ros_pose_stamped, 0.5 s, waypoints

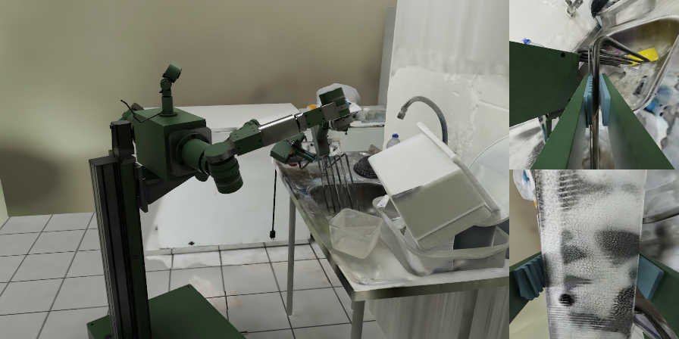R 724 -111 105, 45 61 -65, -25 -62 -75, 74. L 603 -205 119, 44 -81 -39, -84 -21 -51, 8. Base. Head -30 31. Camera -604 -1472 703, 55 76 -34, 81 -59 0
right_pose: {position: {x: 0.7236, y: -0.1106, z: 0.1046}, orientation: {x: -0.884, y: 0.214, z: -0.163, w: 0.383}}
right_gripper: {position: 0.0735}
left_pose: {position: {x: 0.6034, y: -0.2054, z: 0.1186}, orientation: {x: 0.563, y: -0.614, z: 0.537, w: 0.135}}
left_gripper: {position: 0.0080}
base: {forward: 0.0000, left: 0.0000, turn_left: 0.000}
head: {pan: -0.517, tilt: 0.549}

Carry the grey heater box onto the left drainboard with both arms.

right_pose: {position: {x: 0.7553, y: -0.0593, z: 0.1260}, orientation: {x: -0.894, y: 0.295, z: -0.177, w: 0.288}}
right_gripper: {position: 0.0325}
left_pose: {position: {x: 0.6225, y: -0.1275, z: 0.1635}, orientation: {x: 0.517, y: -0.612, z: 0.545, w: 0.248}}
left_gripper: {position: 0.0000}
head: {pan: -0.516, tilt: 0.549}
